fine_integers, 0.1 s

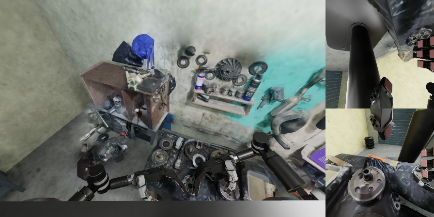R 295 -308 116, -86 47 19, 5 44 -90, 114, tips -36 85 166, 54 207 224, 52 234 200, 52 252 167. L 254 3 129, -62 -66 42, -26 68 69, 114, tips -31 -93 163, 43 -213 209, 37 -239 184, 35 -256 151. Base. Camera 108 -2 914, 71 0 -71, 0 -100 0
29481,-30826,11567,-10298,-9513,5373,11428,-3610,8528,16644,5374,20674,22434,5158,23406,19970,5173,25175,16657,25351,270,12924,8469,-7609,-399,11364,-3094,-9307,16288,4308,-21347,20910,3707,-23917,18389,3515,-25646,15146,0,0,0

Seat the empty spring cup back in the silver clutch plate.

29327,-30884,11241,-10245,-9349,5271,11406,-3574,8573,16588,5367,20646,22407,5110,23402,19970,5102,25162,16654,25351,274,12920,8478,-7614,-398,11345,-3086,-9327,16253,4379,-21372,20923,3693,-23910,18385,3431,-25613,15135,0,1,-2
